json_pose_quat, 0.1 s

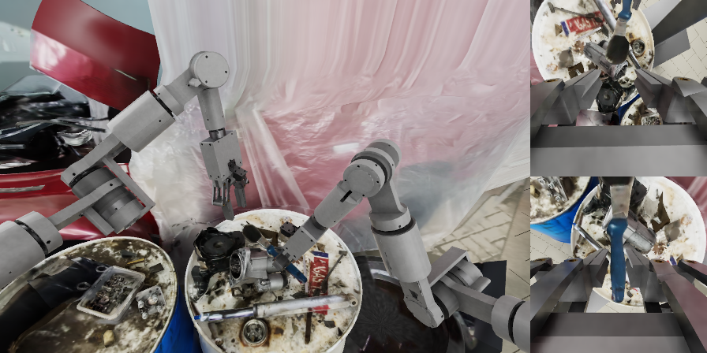R 503 -36 244, 25 31 -92, 77 -64 0, 24. L 598 88 328, -14 -14 -98, -89 46 7, 46. Base. Camera 102 2 786, 82 1 -58, 1 -100 -1
{"right": {"position": [0.503, -0.036, 0.244], "rotation": [0.090, -0.885, -0.417, -0.185], "gripper": 0.024}, "left": {"position": [0.598, 0.088, 0.328], "rotation": [0.097, 0.520, -0.848, 0.021], "gripper": 0.046}, "base": [0.000, 0.000, 0.000]}

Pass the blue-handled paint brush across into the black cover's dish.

{"right": {"gripper": 0.000}, "left": {"position": [0.550, 0.023, 0.288], "rotation": [0.141, 0.426, -0.892, 0.059], "gripper": 0.047}}
